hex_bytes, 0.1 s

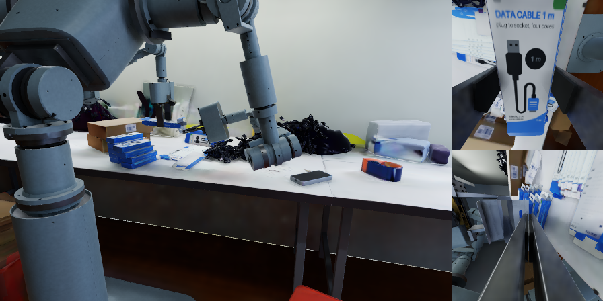R -169 227 1149, -92 30 26, 30 95 -6, 0. L -270 196 1177, 0 100 0, -26 0 -97, 62. Camera 382, 0 26 96, 100 0 0

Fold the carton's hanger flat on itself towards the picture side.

7FE7CC7E78537FB804CB980C7F78008008117F0742
